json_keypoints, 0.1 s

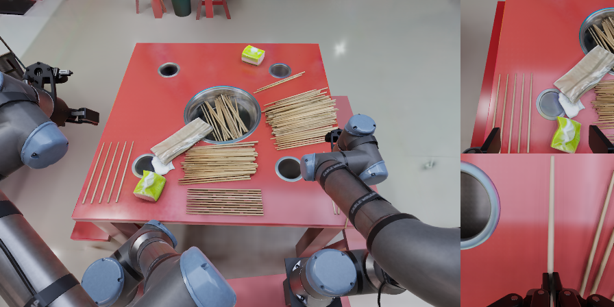R 352 -424 77, 0 0 -100, -8 -100 0, 7. L 378 361 419, 47 -1 -88, -2 -100 0, 88. Camera -116 -46 989, 54 -1 -84, -4 -100 -2
{"right": {"points": [351.5, -423.5, 197.2, 352.6, -410.4, 77.2, 350.6, -436.8, 77.3]}, "left": {"points": [321.0, 361.7, 524.7, 376.7, 306.9, 419.0, 379.2, 414.4, 419.3]}}

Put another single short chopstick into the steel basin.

{"right": {"points": [365.2, -419.2, 200.8, 366.1, -409.1, 80.8, 364.7, -429.5, 80.9]}}
